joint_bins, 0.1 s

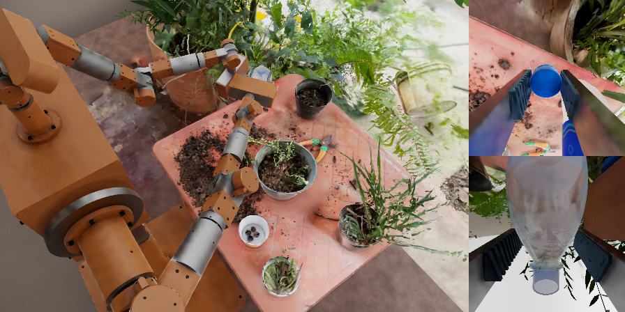R joints 158 -121 -149 -11 -5 4 -126, 690 237 243, 77 60 -24, -60 80 4, 61. L joints -127 -93 111 -58 -4 87 -132, 638 327 85, 15 4 -99, 91 39 15, 31. Camera 67 -482 1189, 30 43 -85, 82 -57 0

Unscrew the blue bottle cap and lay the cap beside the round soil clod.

128 128 128 128 128 128 128 152 128 128 128 130 129 127 126 59
